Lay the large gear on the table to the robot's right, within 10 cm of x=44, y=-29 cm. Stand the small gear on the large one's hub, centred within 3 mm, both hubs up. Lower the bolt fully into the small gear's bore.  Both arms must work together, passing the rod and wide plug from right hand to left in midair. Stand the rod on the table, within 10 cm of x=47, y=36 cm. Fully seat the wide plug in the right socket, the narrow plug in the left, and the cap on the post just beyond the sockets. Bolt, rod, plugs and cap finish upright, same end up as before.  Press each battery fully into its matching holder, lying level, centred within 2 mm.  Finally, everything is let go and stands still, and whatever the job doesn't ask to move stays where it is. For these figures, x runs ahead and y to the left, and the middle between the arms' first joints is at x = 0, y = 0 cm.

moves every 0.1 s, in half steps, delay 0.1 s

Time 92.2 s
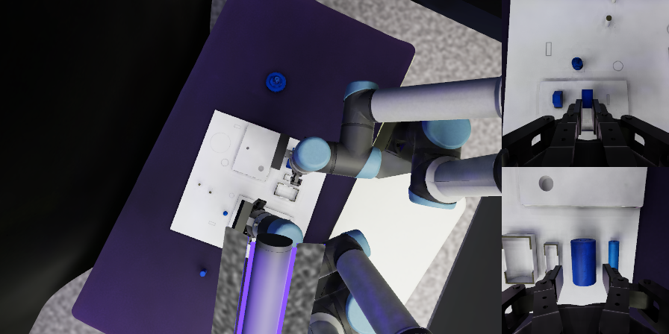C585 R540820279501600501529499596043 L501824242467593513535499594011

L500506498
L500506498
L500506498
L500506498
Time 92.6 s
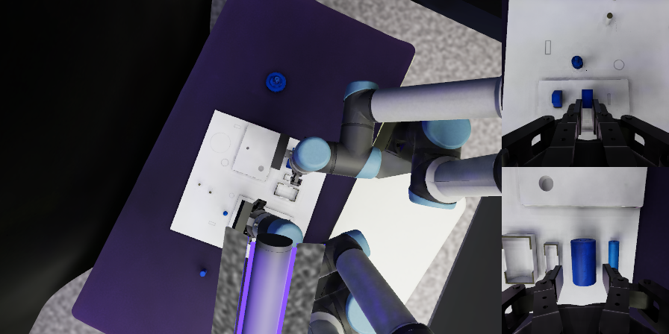C585 R540820279501600501529499596043 L501825242467593513535499594011

L500506498
L500506498
L500506498
L500506500
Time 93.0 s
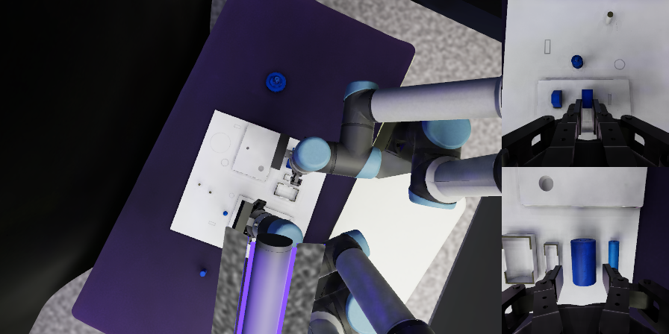C585 R540820279501600501529499596043 L501826242466593513534499594011

L500506500
L500506500
L500506500
L500504500
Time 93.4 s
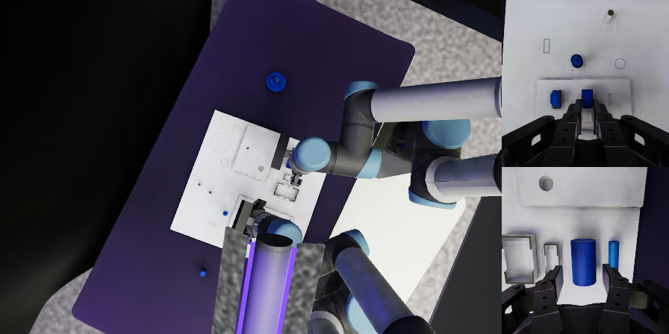C585 R540820279501600501529499596043 L501827242467593513534499594011

hold
hold
hold
hold
L500500500500500500514
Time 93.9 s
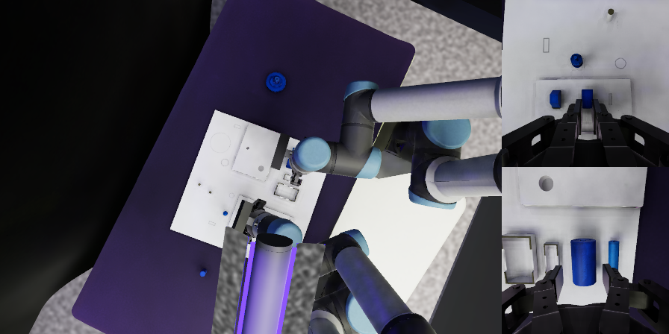C585 R540820279501600501529499596043 L501827242467593513534499594011

L500500500500500500514
L500500500500500500514
L500500500500500500505
L500488500
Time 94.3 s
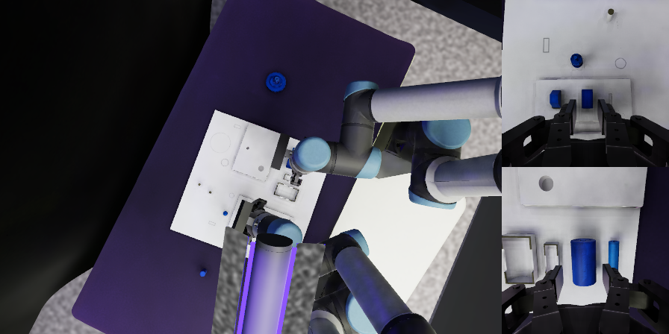C585 R540820279501600501529499596043 L501827242467593513534499594025

L500476500
L500464500
L500464502
L499472504
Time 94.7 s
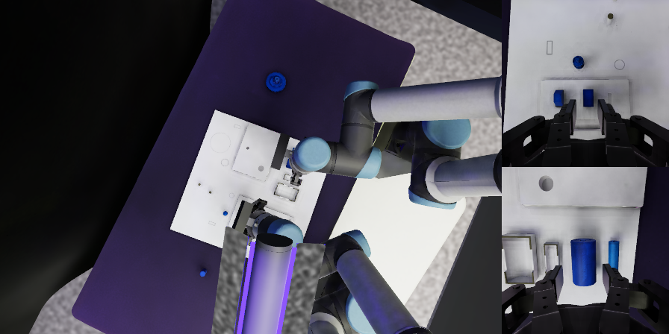C585 R540820279501600501529499596043 L501823241467593513534500594025

L499484504
L499494504
L499496504
L499498504
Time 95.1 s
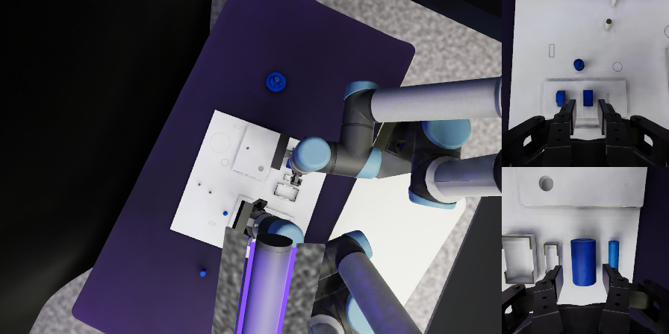C585 R540820279501600501529499596043 L501821242467593513534500594025

L497498503
L497498503
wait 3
L492492488
L477474454
L459452412
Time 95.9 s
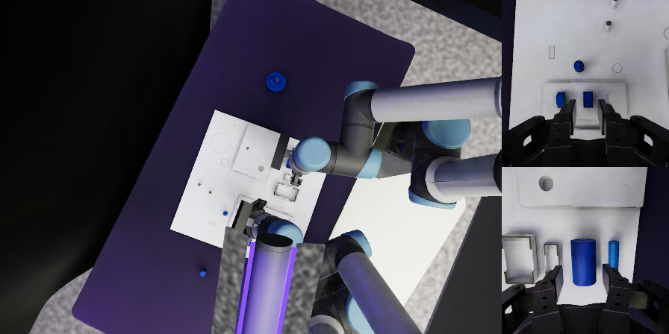C585 R540820279501600501529499596043 L500820240467593513535499594025

L454436382
L462438381
L478454411
L491478455
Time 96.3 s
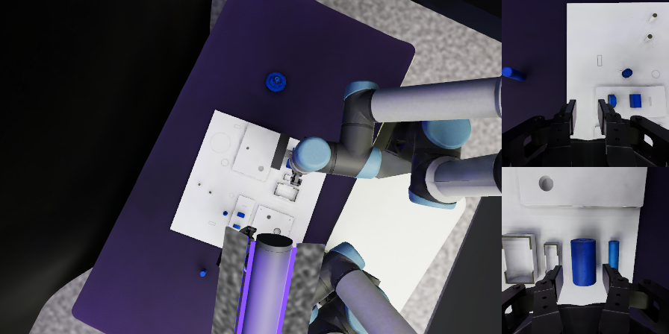C585 R540820279501600501529499596043 L493809220467593513534499594025

L499494487
hold
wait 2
R500508502
R500514502
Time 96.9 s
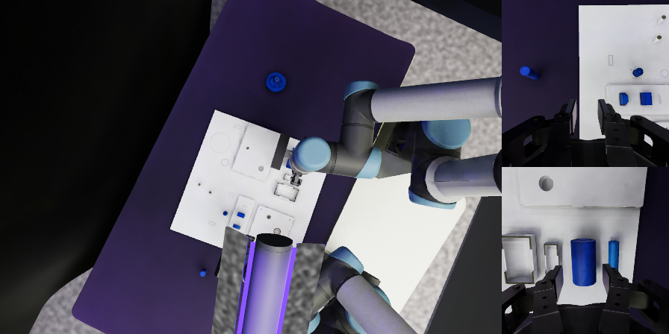C585 R540820279500600501529499596043 L492809218467593513534499594025

R502518502
R502514502
R502510502
R500508502
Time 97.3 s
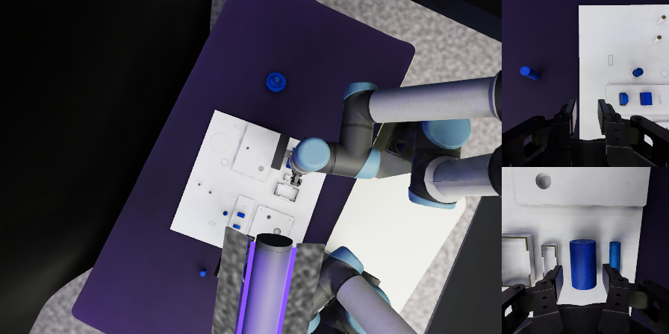C585 R540823279501600501529499596043 L492809218467593513534499594025

R500510502
R500512502
R500512502
R500508502
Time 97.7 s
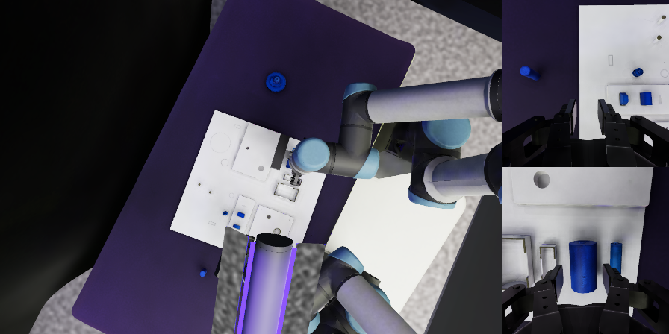C585 R540825279501600501529499596043 L492809218467593513535499594025

R500508502
R500508502
R500508502
R500506502
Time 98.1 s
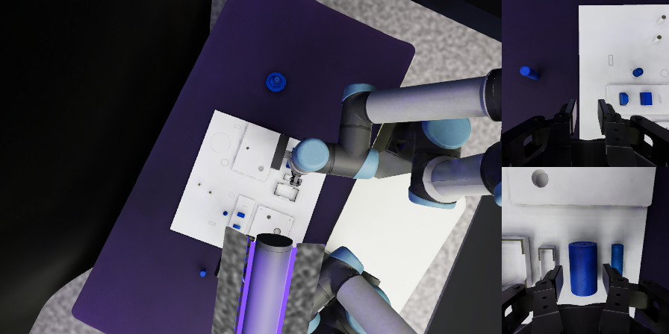C585 R540826279501600501529499596043 L492809218467593513535499594025

R500506502
R500506502
R500506502
R500506502
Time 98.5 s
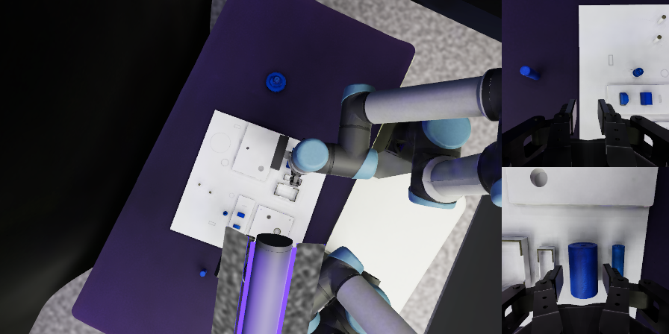C585 R540827279501600501529499596043 L492809218467593513535499594025

R500506502
R502506502
R502506502
R500506502
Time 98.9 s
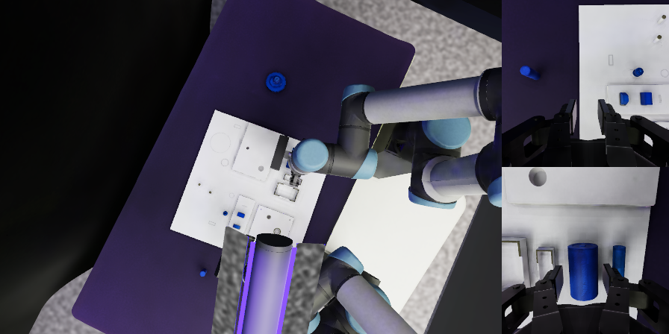C585 R540828279501600501529499596043 L492809218467593513535499594025

R500504502
hold
hold
hold
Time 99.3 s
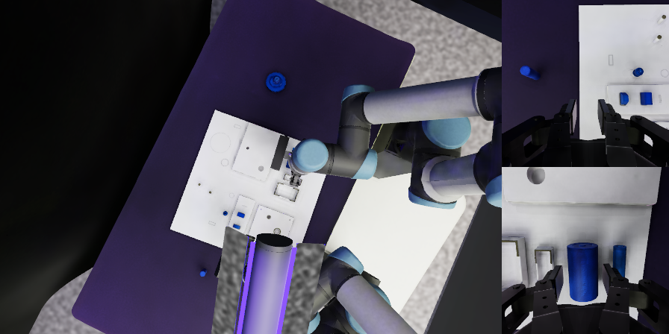C585 R540829279501600501529499596043 L492809218467593513535499594025

hold
R498500502500502500460
R498500500500502500460
R500500500500502500460
R500498500500500500470
